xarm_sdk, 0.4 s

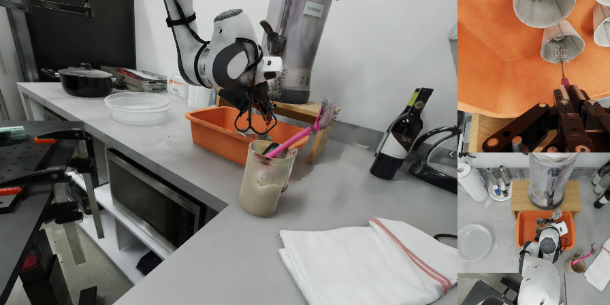R 752 47 129, 63 15 -76, -10 99 11, 8. Camera 318 -512 299, 43 80 -42, 90 -41 14
arm.set_servo_cartesian([752.3, 47.5, 129.3, 171.9, 40.0, -179.4])
arm.set_gripper_position(82)

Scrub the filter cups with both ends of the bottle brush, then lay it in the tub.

arm.set_servo_cartesian([754.3, 48.6, 120.3, 171.7, 39.9, -179.5])
arm.set_gripper_position(0)
